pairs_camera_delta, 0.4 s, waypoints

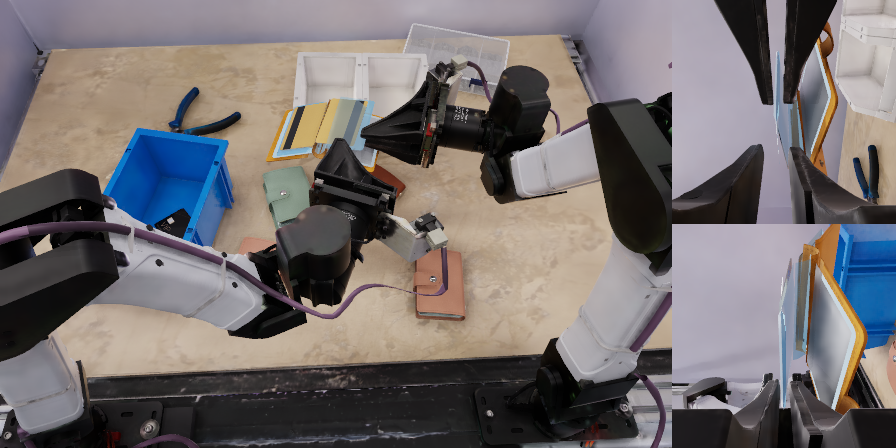R 48 -122 665, -97 -19 12, 0 54 84, 6. L 9 -89 641, 33 -79 52, -1 55 84, 17. Camera 702, 0 -53 -85

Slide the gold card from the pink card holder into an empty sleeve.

R: position x=-2 y=+2 z=-1 rotation rx=+0.3 ry=-0.5 rz=-0.9 grip=-6 | L: position x=-4 y=+12 z=+0 rotation rx=+0.0 ry=+0.6 rz=+0.6 grip=-1
